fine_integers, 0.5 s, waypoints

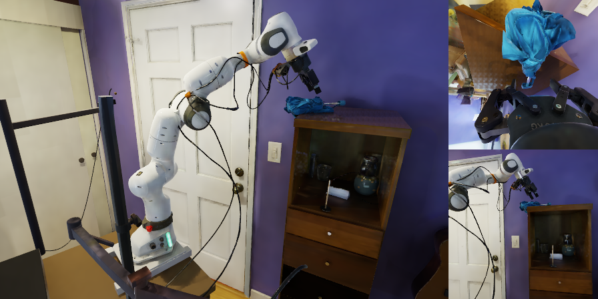R 601 -343 87, 42 -33 -84, 65 76 2, 86. Camera -383 -922 184, 61 73 -31, 77 -64 0
60056,-34345,8690,9049,24274,-2336,8638

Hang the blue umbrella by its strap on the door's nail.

60849,-35530,3196,9136,24071,-2740,8623
